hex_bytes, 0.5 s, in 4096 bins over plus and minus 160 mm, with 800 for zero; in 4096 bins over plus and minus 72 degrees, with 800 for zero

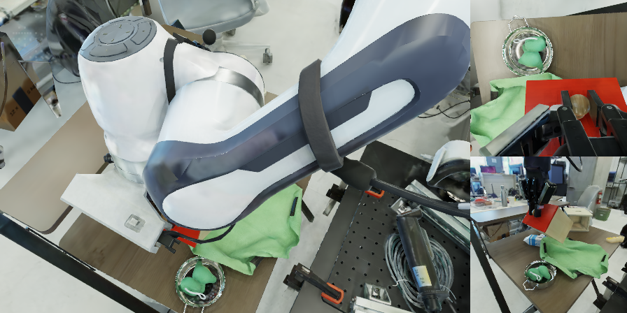R -115 532 226, -4 100 -7, -89 0 46, 24. Camera 730, 0 84 55, 100 0 0

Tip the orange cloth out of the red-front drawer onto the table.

DC1A2B9017F1A6082FFF9
